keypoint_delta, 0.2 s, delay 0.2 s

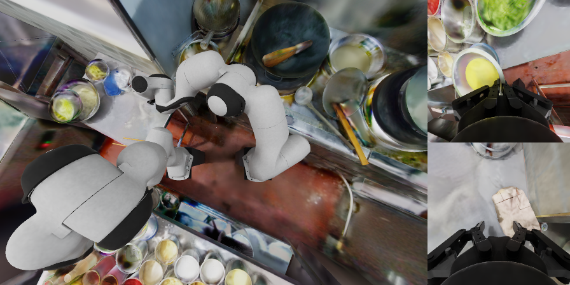R -430 820 417, -23 92 30, 50 -16 85, 70. L -535 747 -296, 26 94 -23, -69 35 64, 4. Camera 864, -7 99 12, 100 7 0

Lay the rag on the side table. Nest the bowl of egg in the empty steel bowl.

R509471495506500505501499497 L504507446513495498510497509
